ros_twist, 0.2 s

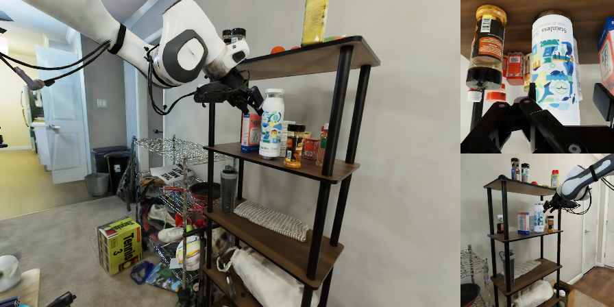R 705 -50 171, 77 -6 -63, 8 100 0, 62. Camera 217 -462 167, 67 71 -22, 73 -68 4

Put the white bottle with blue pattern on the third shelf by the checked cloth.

twist: {linear: {x: 0.007, y: -0.001, z: -0.003}, angular: {x: 0.00, y: 0.00, z: 0.00}}
gripper: {position: 0.062}
